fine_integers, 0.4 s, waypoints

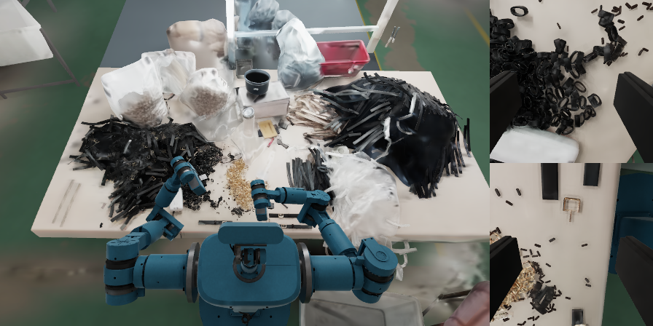R 333 -79 126, 0 -14 -99, -100 0 0, 60. L 458 231 136, 10 -19 -98, -88 -48 0, 60. Camera -148 22 1396, 51 -1 -86, 1 -100 1
33340,-7852,12605,21498,-21437,1464,5991,45832,23101,13552,25940,-15415,2767,5999

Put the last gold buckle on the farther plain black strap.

34161,-11848,14605,21030,-21270,2141,5968,45855,23135,13463,25955,-15391,2755,5974
